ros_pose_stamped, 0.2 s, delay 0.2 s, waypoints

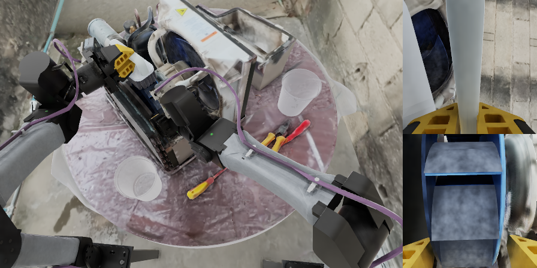R 374 121 186, 60 56 -56, 68 -73 1, 58. L 443 197 319, 65 -76 4, 8 12 99, 8. Camera 49 -21 736, 43 8 -90, 8 -100 -5
right_pose: {position: {x: 0.3738, y: 0.1213, z: 0.1862}, orientation: {x: -0.822, y: -0.326, z: -0.435, w: 0.169}}
right_gripper: {position: 0.0584}
left_pose: {position: {x: 0.4425, y: 0.1972, z: 0.3191}, orientation: {x: 0.634, y: 0.283, z: 0.201, w: 0.691}}
left_gripper: {position: 0.0080}

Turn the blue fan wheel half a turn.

right_pose: {position: {x: 0.3726, y: 0.1237, z: 0.1848}, orientation: {x: -0.818, y: -0.323, z: -0.443, w: 0.172}}
right_gripper: {position: 0.0412}
left_pose: {position: {x: 0.4445, y: 0.1993, z: 0.3191}, orientation: {x: 0.632, y: 0.284, z: 0.207, w: 0.690}}
left_gripper: {position: 0.0000}
